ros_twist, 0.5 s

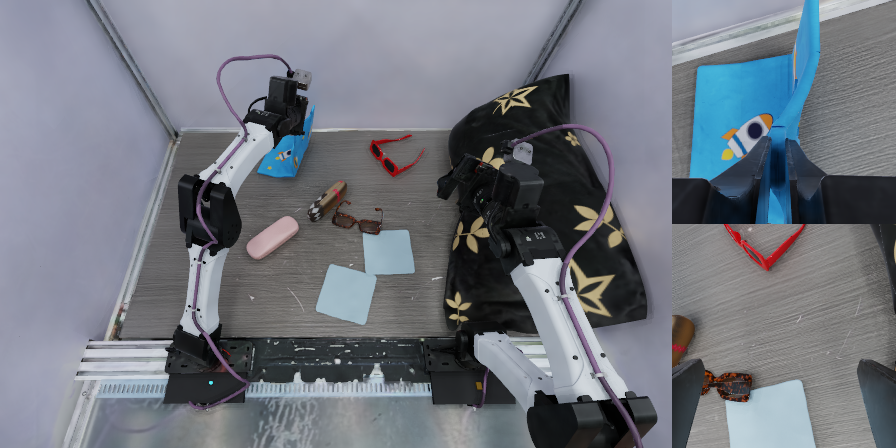R 315 -277 260, 91 1 -41, -15 -92 -35, 89. L 611 112 177, 82 -14 -55, -25 -96 -13, 9. Camera -115 -8 856, 50 1 -87, -1 -100 -2

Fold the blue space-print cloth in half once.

right_twist: {linear: {x: 0.000, y: 0.000, z: 0.000}, angular: {x: 0.00, y: 0.00, z: 0.00}}
right_gripper: {position: 0.089}
left_twist: {linear: {x: 0.000, y: -0.001, z: 0.002}, angular: {x: 0.00, y: 0.00, z: 0.00}}
left_gripper: {position: 0.000}
